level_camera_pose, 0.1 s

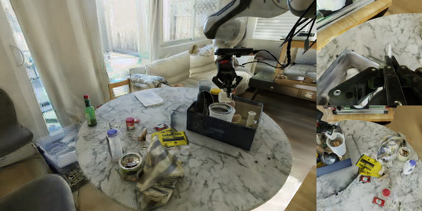R 291 303 684, -5 62 -78, -100 1 8, 4. Camera 526, -1 46 89, 100 2 0
R573576421495562422400501508004

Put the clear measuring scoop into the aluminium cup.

R568581422499555416400500501000
